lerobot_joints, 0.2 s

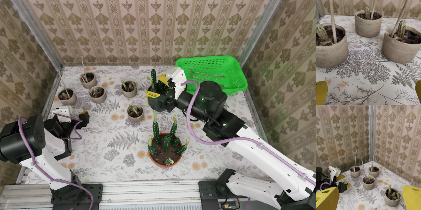R joints 41 63 59 1 -12 -1, 265 -22 393, 60 80 -5, 80 -60 0, 69. L joints 22 105 15 72 26 3, 363 375 67, 96 -8 -28, -5 -99 9, 92. Camera -91 -12 840, 54 -3 -84, -3 -100 2
{"right_j1.pos": 41.4, "right_j2.pos": 62.7, "right_j3.pos": 58.9, "right_j4.pos": 1.5, "right_j5.pos": -11.7, "right_j6.pos": -0.5, "right_grip.pos": 74, "left_j1.pos": 22.3, "left_j2.pos": 105.4, "left_j3.pos": 15.2, "left_j4.pos": 72.4, "left_j5.pos": 25.9, "left_j6.pos": 2.8, "left_grip.pos": 99}

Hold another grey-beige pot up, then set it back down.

{"right_j1.pos": 41.4, "right_j2.pos": 62.7, "right_j3.pos": 58.9, "right_j4.pos": 1.5, "right_j5.pos": -11.7, "right_j6.pos": -0.5, "right_grip.pos": 75, "left_j1.pos": 28.1, "left_j2.pos": 110.6, "left_j3.pos": 19.9, "left_j4.pos": 76.6, "left_j5.pos": 29.9, "left_j6.pos": 4.7, "left_grip.pos": 100}
